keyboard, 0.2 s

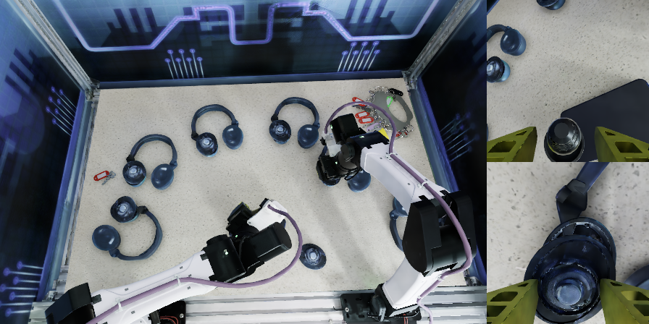R 254 867 346, -6 99 15, 97 2 25, 44. L 13 765 189, 12 71 70, 74 40 -54, 43. Camera 917, -1 92 40, 100 1 0

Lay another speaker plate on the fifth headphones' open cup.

R> f5 x24
